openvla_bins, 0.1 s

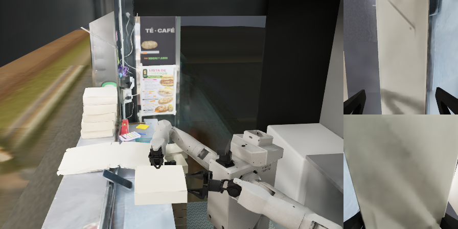R -73 302 1610, 9 34 -94, 0 -94 -34, 62. L 89 331 1524, -99 -7 15, -2 94 34, 84. Base. Head -52 9. Camera 980, 0 -94 -34

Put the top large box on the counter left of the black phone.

128 128 128 128 128 128 163 124 129 131 127 130 127 237 128 128 128 128 128
